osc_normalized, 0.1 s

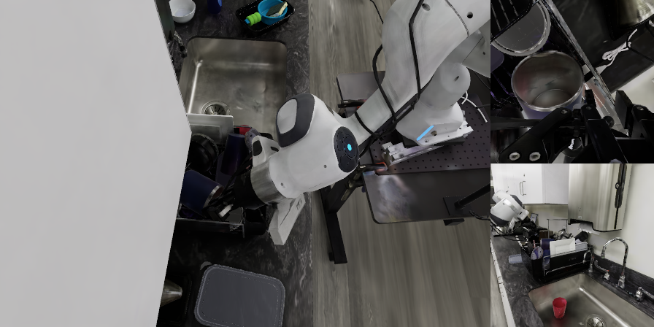R 657 324 241, 68 -3 -74, 51 74 44, 26. Camera 598 572 926, -3 -46 -89, -100 7 0

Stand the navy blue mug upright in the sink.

[0.001, 0.000, -0.007, 0.000, 0.000, 0.000, 0.39]
